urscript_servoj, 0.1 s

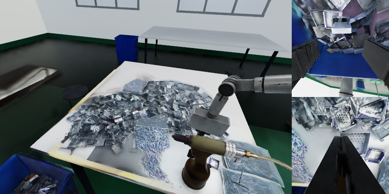R joints 35 52 -33 -68 115 59 67, 672 -263 76, 6 7 -100, -35 -93 -9, 1. L joints 22 -2 13 -113 -108 38 -77, 332 541 -72, -34 -23 -91, 81 -57 -16, 72. Base. Camera 251 -3 624, 81 -1 -59, 1 -100 3
servoj([0.6159, 0.9138, -0.5678, -1.1887, 2.0025, 1.0302, 1.1778]) # right
rq_move(252) # right
servoj([0.3838, -0.0344, 0.2339, -1.9675, -1.8775, 0.6639, -1.3412]) # left
rq_move(0) # left
set_base([0.000, 0.000, 0.0000])

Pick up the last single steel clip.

servoj([0.6271, 1.0638, -0.4280, -1.0785, 2.0205, 1.0282, 1.1535]) # right
rq_move(255) # right
set_base([0.000, 0.000, 0.0002])
